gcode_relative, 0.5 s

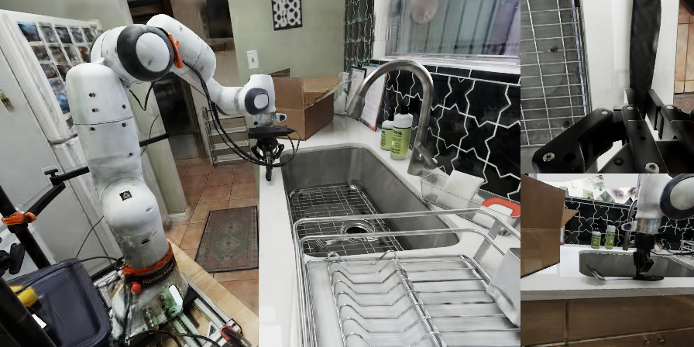R 535 45 280, -6 -3 -100, -66 75 2, 16. Camera -119 -630 707, 60 67 -44, 70 -70 -12

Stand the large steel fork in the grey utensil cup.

G91 G1 X0.3 Y0.1 Z0.4 A0.1 B0.1 C-0.2 S34.9
